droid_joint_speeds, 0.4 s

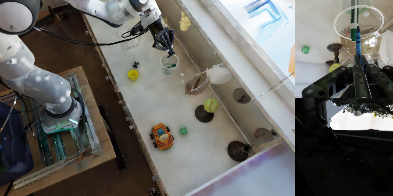R joints 44 2 -31 -129 -55 125 117, 562 -17 185, 27 -63 -73, 92 38 1, 6. Camera 236 -462 877, 17 37 -91, 91 -42 0

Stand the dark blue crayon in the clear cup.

[-0.04, 0.26, 0.00, -0.03, -0.06, 0.24, 0.20, 1.00]
